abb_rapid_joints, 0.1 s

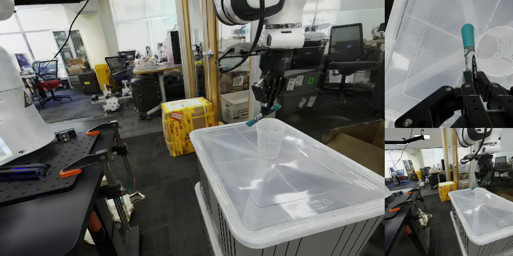R joints -13 42 7 -99 0 138 62, 655 -61 191, -3 9 -100, 94 34 0, 15. Camera 332 -509 380, 19 89 -41, 96 -25 -9
MoveAbsJ [-13.1,41.9,7.1,-98.7,-0.2,137.8,62.1], vmax, fine, tool0;
g_MoveTo 14.8;

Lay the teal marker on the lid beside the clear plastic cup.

MoveAbsJ [-28.9,51.9,16.4,-92.3,14.3,126.2,45.8], vmax, fine, tool0;
g_MoveTo 0.0;
